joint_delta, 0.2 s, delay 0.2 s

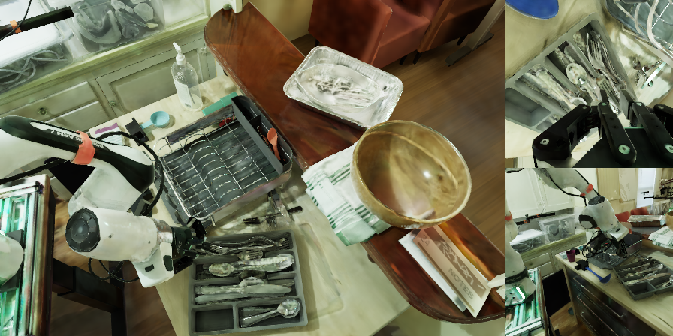R joints -16 12 4 -135 54 170 -19, 579 -146 160, 47 7 -88, 61 70 38, 19. Camera 636 -406 960, 13 49 -86, 97 -25 1

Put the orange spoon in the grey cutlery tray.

R561454453545317376927499
